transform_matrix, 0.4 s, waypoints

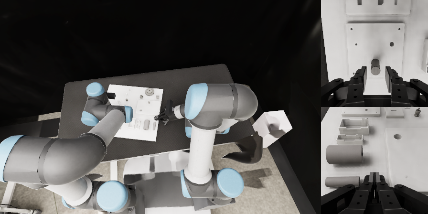R 437 29 30, 17 77 -62, 98 -22 0, 1. L 441 305 83, 0 0 -100, -23 -97 0, 28. Camera -118 43 1085, 51 -3 -86, -10 -99 -2
right matrix: 0.135 0.975 0.175 0.437 0.601 -0.221 0.768 0.029 0.787 0.001 -0.616 0.030; gripper: 0.001
left matrix: 0.974 -0.227 -0.001 0.441 -0.227 -0.974 -0.004 0.305 0.000 0.004 -1.000 0.083; gripper: 0.028

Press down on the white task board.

right matrix: 0.135 0.975 0.177 0.437 0.602 -0.223 0.767 0.028 0.787 0.003 -0.617 0.025; gripper: 0.000
left matrix: 0.974 -0.227 -0.001 0.441 -0.227 -0.974 -0.003 0.305 0.000 0.003 -1.000 0.083
